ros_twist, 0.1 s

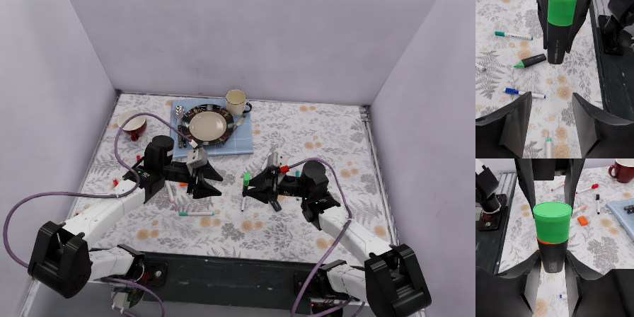R 225 -34 208, 8 100 -6, 100 -8 -5, 25. L 229 50 205, 2 -98 -21, -99 -5 14, 46. Camera -132 -20 943, 53 2 -85, 7 -100 1

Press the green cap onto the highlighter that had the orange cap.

right_twist: {linear: {x: -0.042, y: -0.099, z: -0.125}, angular: {x: -0.92, y: 0.85, z: -0.58}}
right_gripper: {position: 0.000}
left_twist: {linear: {x: 0.063, y: 0.105, z: -0.074}, angular: {x: 0.89, y: -0.02, z: 0.09}}
left_gripper: {position: 0.047}
